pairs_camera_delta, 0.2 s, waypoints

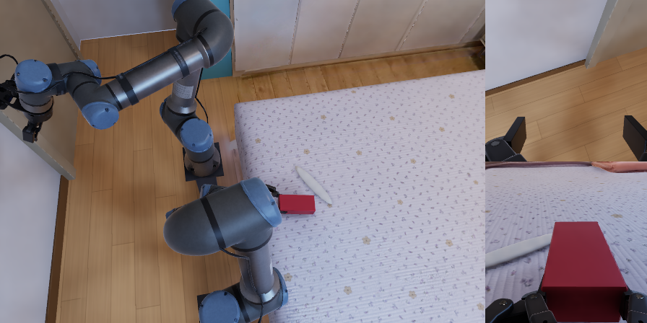R 159 163 1240, 96 15 26, -1 88 -47, 58. L -645 -109 1033, -46 33 82, 16 -88 44, 88. Camera 1228, 0 -47 -88

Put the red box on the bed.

R: position x=+0 y=+9 z=+17 rotation rx=+0.1 ry=-0.1 rz=+0.1 grip=-40 | L: position x=+0 y=+0 z=+0 rotation rx=+0.0 ry=+0.0 rz=-0.1
